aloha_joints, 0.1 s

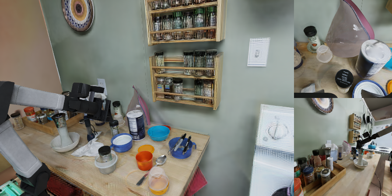R joints 8 77 47 0 6 3, 388 37 145, 86 1 -51, 2 -100 1, 73. Camera -158 -602 548, 77 53 -36, 54 -84 -9
[0.132, 1.352, 0.813, -0.003, 0.098, 0.049, 0.99]

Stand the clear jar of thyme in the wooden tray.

[0.084, 1.288, 0.702, 0.067, 0.008, 0.001, 1.00]
